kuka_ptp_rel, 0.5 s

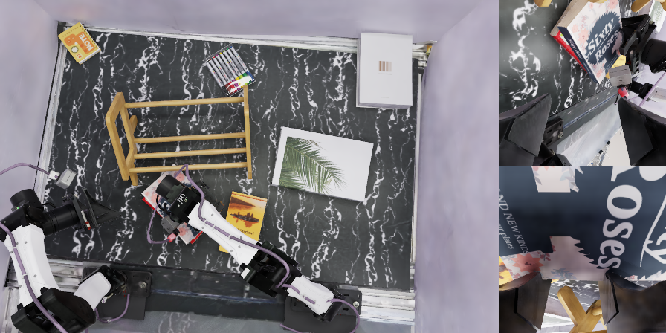R joints 59 133 111 -68 1 -78, 264 53 34, 3 -2 -100, 68 73 0, 51. L joints 40 78 51 -72 52 24, 194 306 132, 43 -66 -61, 15 -62 77, 80. Camera 212 -69 1231, 13 1 -99, 8 -100 0

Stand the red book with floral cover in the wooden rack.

R: PTP_REL {A1 -0.20, A2 -6.31, A3 -11.05, A4 13.65, A5 -13.11, A6 12.73}
R: GRIP(50.0)
L: PTP_REL {A1 4.58, A2 14.50, A3 -7.71, A4 -0.94, A5 2.62, A6 13.92}
L: GRIP(79.0)
